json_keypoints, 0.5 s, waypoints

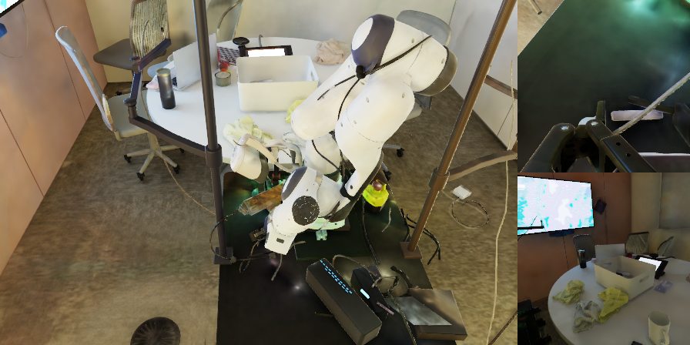R -133 180 23, 52 28 -81, 52 -85 5, 65. Camera -951 201 955, 76 0 -64, 0 -100 0
{"arm": {"points": [-196.0, 146.9, 119.3, -155.3, 216.5, 20.6, -110.7, 143.7, 24.8]}}

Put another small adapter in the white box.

{"arm": {"points": [-195.4, 147.8, 114.5, -144.6, 202.0, 17.5, -120.1, 163.1, 19.4]}}
